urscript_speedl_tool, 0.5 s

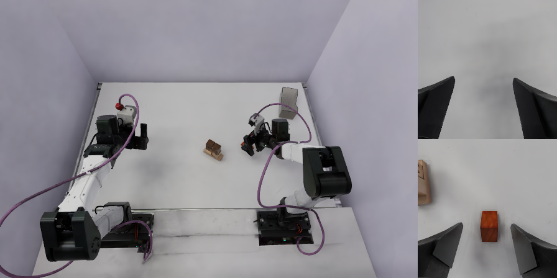R 205 890 524, -60 57 56, 69 3 72, 78. L -273 786 477, 19 61 77, 98 -5 -20, 91. Camera 940, 2 86 52, 100 -3 0

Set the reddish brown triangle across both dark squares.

speedl(in_tool([0.027, 0.010, 0.023, 0.00, -0.05, -0.11]), a=5) # right
rq_move(35) # right
speedl(in_tool([0.000, 0.000, 0.000, 0.00, 0.00, 0.00]), a=5) # left
rq_move(0) # left
